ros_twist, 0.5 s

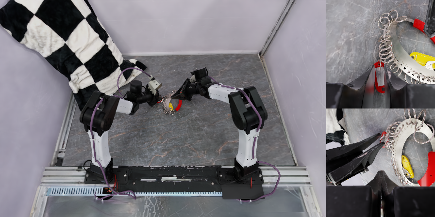R 397 -11 67, 31 75 -59, -24 -54 -81, 0. L 418 64 26, 51 -76 -40, -83 -56 2, 13. Camera -167 14 956, 48 3 -88, 1 -100 -3

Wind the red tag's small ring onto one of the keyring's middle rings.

right_twist: {linear: {x: 0.000, y: 0.000, z: 0.000}, angular: {x: 0.00, y: 0.00, z: 0.00}}
right_gripper: {position: 0.000}
left_twist: {linear: {x: -0.001, y: -0.001, z: -0.001}, angular: {x: -0.01, y: 0.00, z: 0.00}}
left_gripper: {position: 0.005}
